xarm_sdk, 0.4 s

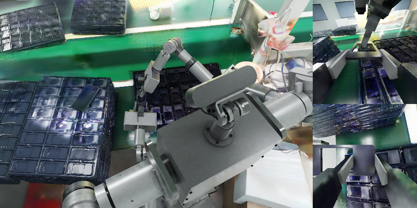R 510 8 159, -1 51 -86, 87 -42 -26, 35. L 438 46 169, 87 -42 -26, -46 -89 -9, 51. Camera -147 253 1211, 46 -23 -86, -45 -89 0
right.set_servo_cartesian([510.0, 8.0, 158.8, -162.9, -26.2, 56.8])
right.set_gripper_position(373)
left.set_servo_cartesian([437.6, 45.6, 169.4, -161.2, -74.2, -45.4])
left.set_gripper_position(541)

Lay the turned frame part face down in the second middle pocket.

right.set_servo_cartesian([510.0, 8.0, 158.8, -163.0, -26.2, 56.8])
right.set_gripper_position(276)
left.set_servo_cartesian([437.8, 45.7, 169.3, -161.3, -74.1, -45.4])
left.set_gripper_position(850)
